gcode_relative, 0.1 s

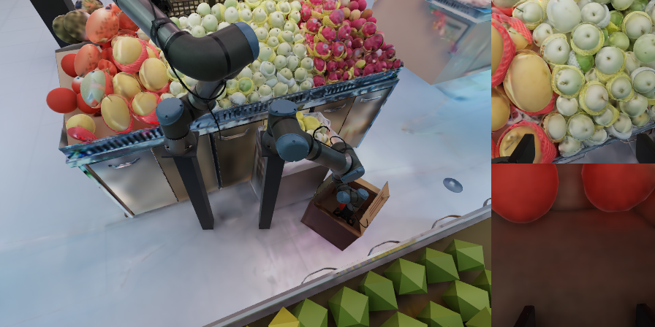R -129 -748 317, -27 24 -93, -67 -74 0, 87. L 367 296 1469, 47 1 -88, 1 -100 0, 88. Camera -745 -70 1891, 59 -1 -80, -1 -100 0

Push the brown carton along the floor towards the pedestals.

T1 G91 G1 X-1.0 Y0.7 Z0.0 A-0.2 B-0.1 C-0.1 S87.6
